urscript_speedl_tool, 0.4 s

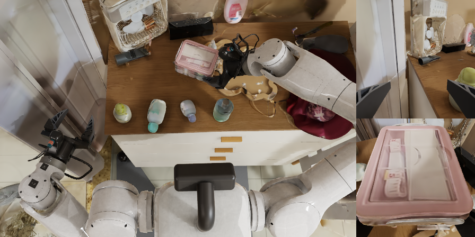R 118 972 474, -65 71 26, 37 0 93, 86. L -304 966 306, 26 26 93, 97 -2 -26, 90. Camera 1083, 1 96 30, 100 -1 0

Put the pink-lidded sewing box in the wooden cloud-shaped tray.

speedl(in_tool([-0.068, 0.052, -0.095, -0.49, -0.01, 0.47]), a=5) # right
rq_move(128) # right
speedl(in_tool([0.000, 0.000, 0.000, 0.00, 0.00, 0.00]), a=5) # left
rq_move(0) # left
